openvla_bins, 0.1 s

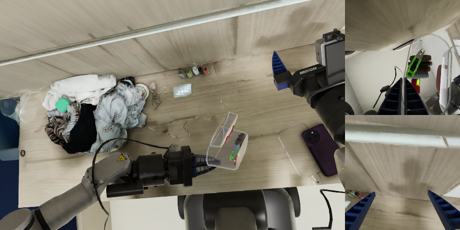R 286 -146 562, -10 -76 65, 93 -30 -20, 102. L 126 139 731, 99 -9 11, -5 -96 -28, 4. Camera 863, -23 -8 -97

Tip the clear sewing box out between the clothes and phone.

128 128 128 128 128 128 255 126 128 126 124 132 127 0
